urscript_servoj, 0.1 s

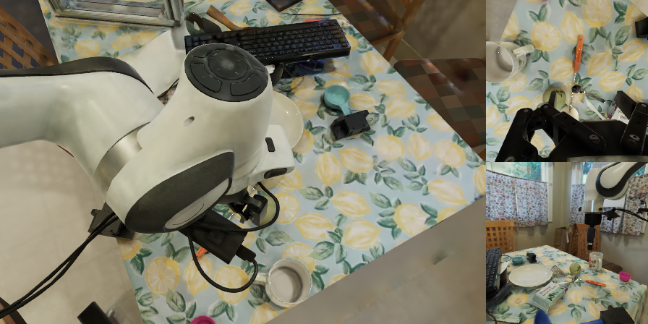R joints 1 14 -5 -117 5 128 -16, 575 -31 184, -5 5 -100, -17 98 5, 83. Camera 462 -176 717, 34 29 -89, 66 -75 0
servoj([0.0185, 0.2399, -0.0931, -2.0410, 0.0894, 2.2417, -0.2783])
rq_move(0)

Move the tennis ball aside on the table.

servoj([0.0017, 0.3712, -0.0963, -1.9297, 0.0879, 2.2760, -0.3040])
